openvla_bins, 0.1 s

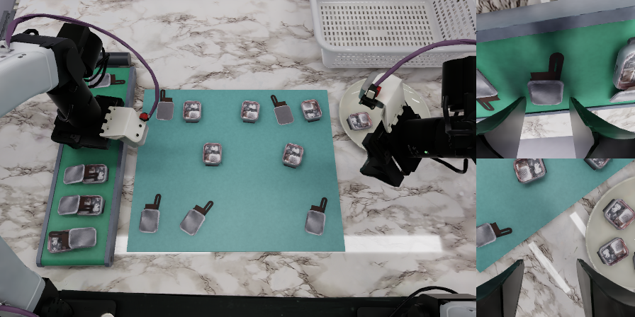R 232 -8 652, -53 -1 85, 57 -75 35, 59. L -303 -47 741, -1 41 91, -15 90 -41, 49. Camera 704, 1 -40 -92

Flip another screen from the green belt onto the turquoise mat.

128 128 128 128 128 128 172 128 128 128 128 128 128 138
